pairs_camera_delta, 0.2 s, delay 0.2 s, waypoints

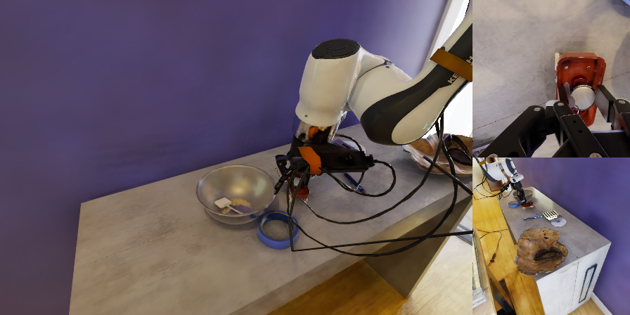R 164 61 622, 2 69 73, -100 4 -1, 35. Camera 443, -3 -85 -53

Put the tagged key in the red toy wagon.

position x=+0 y=+0 z=-2 rotation rx=-0.2 ry=+0.1 rz=+0.1 grip=-9
